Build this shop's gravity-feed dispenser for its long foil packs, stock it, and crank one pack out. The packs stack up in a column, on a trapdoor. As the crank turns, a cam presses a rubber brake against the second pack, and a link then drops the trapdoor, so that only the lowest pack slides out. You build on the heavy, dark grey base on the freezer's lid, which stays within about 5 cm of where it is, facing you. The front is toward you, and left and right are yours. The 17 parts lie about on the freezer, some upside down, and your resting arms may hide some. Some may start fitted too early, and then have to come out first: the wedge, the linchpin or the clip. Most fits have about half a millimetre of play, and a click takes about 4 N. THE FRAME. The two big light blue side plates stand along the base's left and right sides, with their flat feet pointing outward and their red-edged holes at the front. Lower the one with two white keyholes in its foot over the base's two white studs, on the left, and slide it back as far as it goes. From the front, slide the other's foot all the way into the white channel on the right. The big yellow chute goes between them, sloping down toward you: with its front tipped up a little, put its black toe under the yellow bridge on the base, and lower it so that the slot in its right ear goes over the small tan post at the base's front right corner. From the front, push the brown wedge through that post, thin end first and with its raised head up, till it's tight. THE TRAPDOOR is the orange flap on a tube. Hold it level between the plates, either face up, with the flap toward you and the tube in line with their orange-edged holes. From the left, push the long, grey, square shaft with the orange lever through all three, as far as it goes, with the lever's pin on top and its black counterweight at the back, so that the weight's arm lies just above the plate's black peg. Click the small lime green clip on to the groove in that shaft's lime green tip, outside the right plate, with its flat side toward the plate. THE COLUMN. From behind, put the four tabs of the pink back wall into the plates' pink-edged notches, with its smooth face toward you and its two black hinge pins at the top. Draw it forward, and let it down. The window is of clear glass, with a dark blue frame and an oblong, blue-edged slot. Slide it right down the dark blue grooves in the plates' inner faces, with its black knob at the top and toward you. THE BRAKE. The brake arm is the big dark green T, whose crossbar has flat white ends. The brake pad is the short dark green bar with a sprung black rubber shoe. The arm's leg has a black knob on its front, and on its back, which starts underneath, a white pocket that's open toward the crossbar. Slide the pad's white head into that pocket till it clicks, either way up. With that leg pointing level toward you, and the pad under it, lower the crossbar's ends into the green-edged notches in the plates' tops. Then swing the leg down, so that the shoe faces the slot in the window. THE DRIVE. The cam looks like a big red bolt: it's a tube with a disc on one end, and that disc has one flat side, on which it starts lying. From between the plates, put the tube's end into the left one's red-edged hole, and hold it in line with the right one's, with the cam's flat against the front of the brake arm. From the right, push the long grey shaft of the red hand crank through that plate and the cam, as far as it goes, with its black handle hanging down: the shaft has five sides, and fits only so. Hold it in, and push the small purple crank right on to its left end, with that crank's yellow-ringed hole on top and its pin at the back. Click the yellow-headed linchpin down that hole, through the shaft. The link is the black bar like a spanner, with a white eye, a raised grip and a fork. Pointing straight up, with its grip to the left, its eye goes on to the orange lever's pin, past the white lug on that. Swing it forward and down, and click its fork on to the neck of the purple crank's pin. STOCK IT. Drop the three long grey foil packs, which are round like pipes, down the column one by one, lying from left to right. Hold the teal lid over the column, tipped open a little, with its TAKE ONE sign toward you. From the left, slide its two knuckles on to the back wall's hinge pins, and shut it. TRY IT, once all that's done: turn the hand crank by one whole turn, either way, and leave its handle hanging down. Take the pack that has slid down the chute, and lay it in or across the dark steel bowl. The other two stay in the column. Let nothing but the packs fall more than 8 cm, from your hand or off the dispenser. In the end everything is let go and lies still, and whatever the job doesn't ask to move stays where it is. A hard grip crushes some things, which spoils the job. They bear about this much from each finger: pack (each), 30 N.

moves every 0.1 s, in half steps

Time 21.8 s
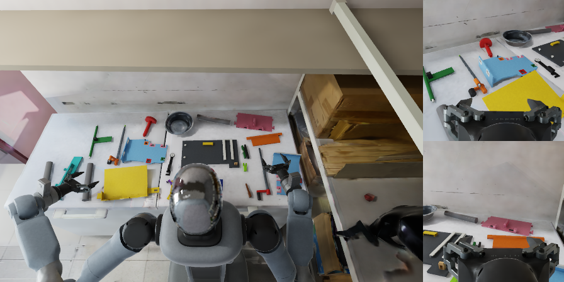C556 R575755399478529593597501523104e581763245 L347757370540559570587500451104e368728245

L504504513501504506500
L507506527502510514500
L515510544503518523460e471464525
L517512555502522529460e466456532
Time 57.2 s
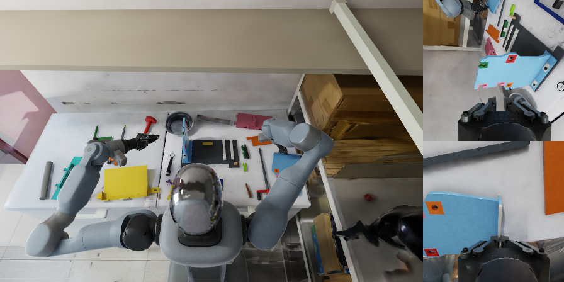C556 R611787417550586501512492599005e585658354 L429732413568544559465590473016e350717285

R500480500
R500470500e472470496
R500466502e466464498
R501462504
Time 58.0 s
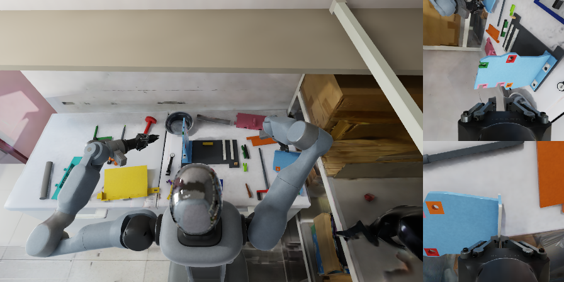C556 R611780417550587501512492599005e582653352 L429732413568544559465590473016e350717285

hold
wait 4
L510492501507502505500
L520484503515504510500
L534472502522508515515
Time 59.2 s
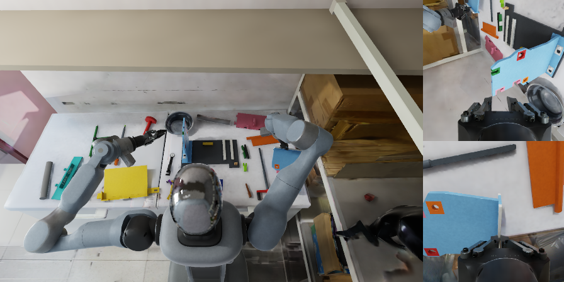C556 R608776419544590504513489599005e581649349 L440722415565540565446584502030e349713288

R452454516514500530495 L543466497526510517500
R464466512511500522495 L529478498517508512500
R464468514513502522495 L527480497517506512500
R450464514516502530495e528482451 L532470498524508517500
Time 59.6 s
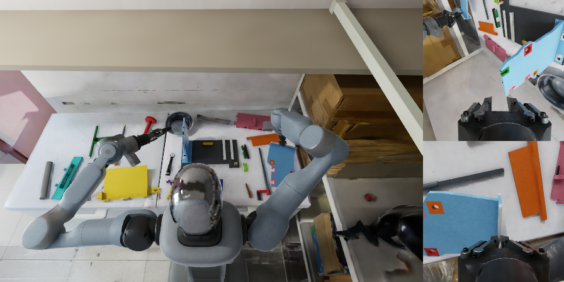C556 R601769421530595511515484598005e587645340 L446718415565537567439578516030e349710290

R464468516511500522495e514484466 L529478494517508512500
R466468514512500520495 L527478495519508512500
R450466514516502530495 L532468498526508515500
R441454521522500535495 L541464493530510518500
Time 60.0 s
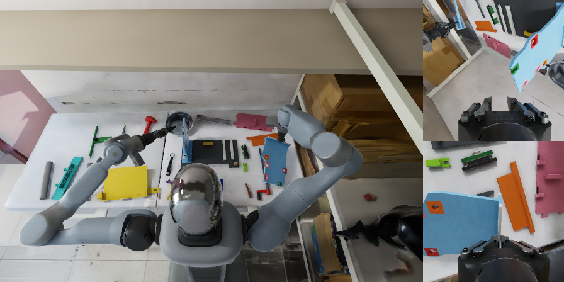C556 R591761424510597522520476595005e595644329 L453712414565532569432565534030e349706293

R441454521522500535495 L539464493530512520500
R441456519520500535495 L539464493530512520500
R441456519520500535495 L537464495530512518500
R445454519520500535495e553540450 L537466491528512518500
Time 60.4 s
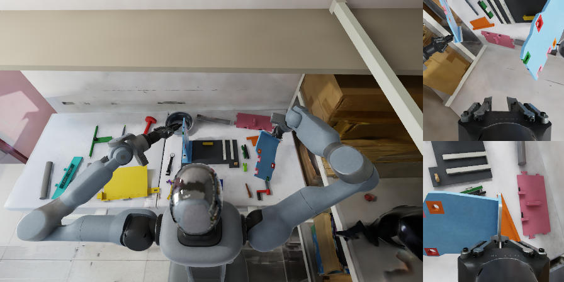C556 R580752428487593535526469591005e605649318 L461705413567526570427545552030e349700295

R445454519520500535495e554546452 L537466491530510518500
R445454517522500535495 L537464491530512518500
R446454515522500537495 L538466489528512518500
R450456514522500537495 L534466490530512518500
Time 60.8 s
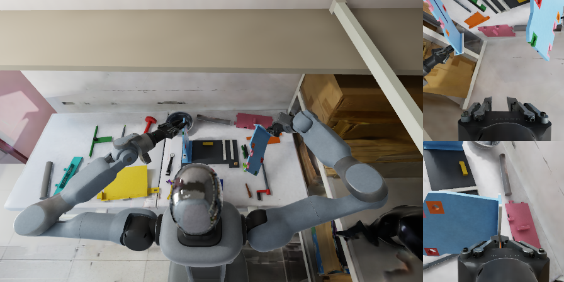C556 R571743430465581548534463587005e615659309 L468698411569520569428522565030e349694298

R452456516522500535495 L536466488530512518500
R454454514520500535495 L534468490530510518500
R454452512520500535495 L534468486530512518500
R460452511522500535495e532574468 L532468484530512518500
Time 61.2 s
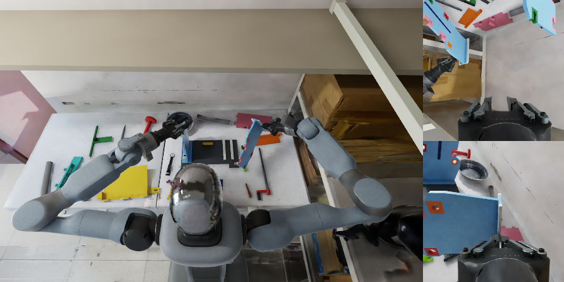C556 R562735433448563558542460581005e622671303 L475691409572515567432497573030e350689301

R461450507522500537495e530580470 L532468486530512518500
R463450505522502537495 L534468484530512518500
R466450502522500535495 L532468484530512518500
R470446500522500535495 L531470482530512516500
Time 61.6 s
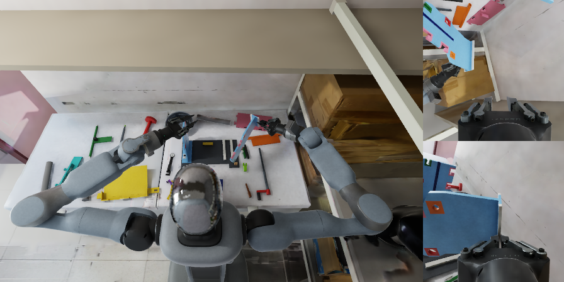C556 R556727433436540566552459575005e627687296 L482685406577510563441472576030e351684303

R474446499522502537495 L529470481530512516500
R480444496522502537495 L531472480530512518500
R485446492520500537495 L531472480530510516500
R491444491520502537495 L529472479530510516500e505488511
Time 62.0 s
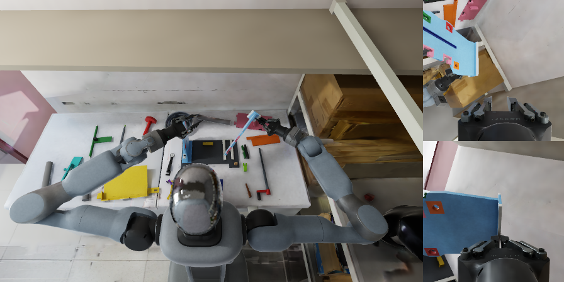C556 R553717431430513570561462569005e628701292 L488679401581506559452448571030e352680305

R498450488520502537495 L529474475530512518500
R500448484520502537495 L529476475530512516500
R506450483520502537495 L527476477530510516500
R509452479520502537495e498512488 L527476475530510516500
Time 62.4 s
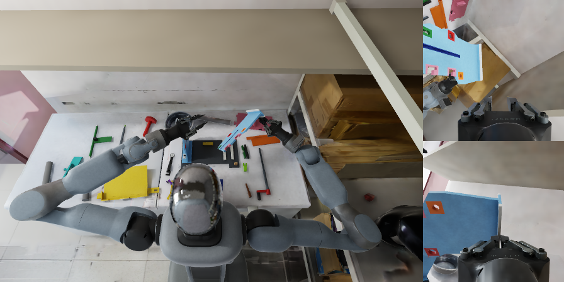C556 R553707427430486570570468564005e627711288 L494675396585504553465428560030e354677307

R513454479518504536495e499498492 L528474473532512516500
R511460477518502536495 L526476473530512516500
R513458477520502537495 L525474475530510516500
R516458482518502535495e496540501 L525474475532510516500
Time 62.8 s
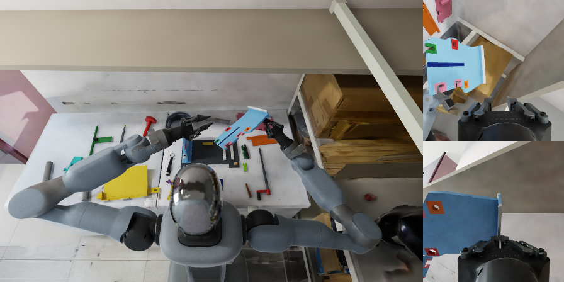C556 R554700423436462567576475559005e628710287 L499671391588503547478414547030e355673308

R518448482518502535495e485588494 L524476473532512516500
R523440479519502539495 L524478473530512516500
R523438477521502539495 L523478475530510516500
R527440477519502539495e457620503 L524478473532510516500
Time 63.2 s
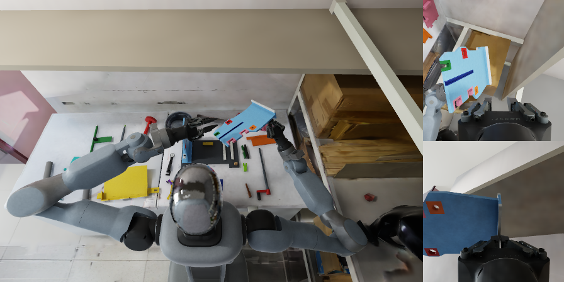C556 R557689417449437559582486556005e623730287 L505667384592504539494403524030e357669309

R529438479520500537495e445630507 L522476472532510514500
R529438477520500535495 L519478474529510514500
R527444481516500530495 L517482478525508511500
R522458485511500526495e450576516 L514484484521506509500
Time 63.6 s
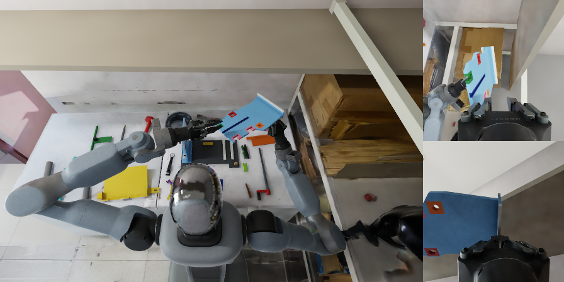C556 R561678413463422550583496555005e614749289 L509664379594506534505400505030e359665309

R515476494504500517495e449572508 L507490491509504505500
R515478492504500515495 L502492498
R515472490506500515495 L500494500
R515474490506498515495e452552516
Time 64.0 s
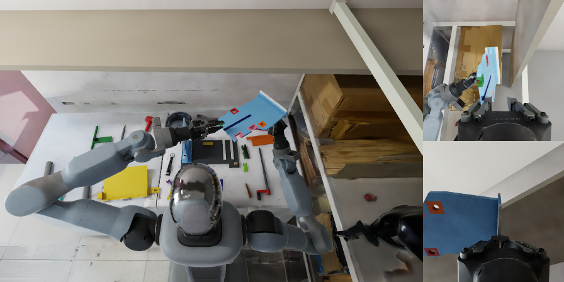C556 R562674411468418547583499556005e606760291 L509664378594507533506400503030e359664309

R513480494504498515495e442560515
R517482494504500515495
R513482494505500511495
R513484496503500510495e456536515
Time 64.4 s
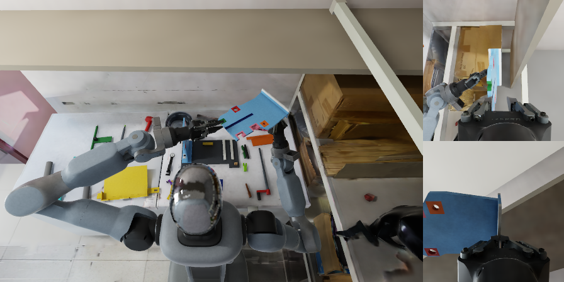C556 R563672410472415544583502556005e598768294 L509663378594507533506400502030e359664309

R513484496503498510495e446544515
R513484494503498510495
R511488495501500508495
R508494499499500506495e492506503
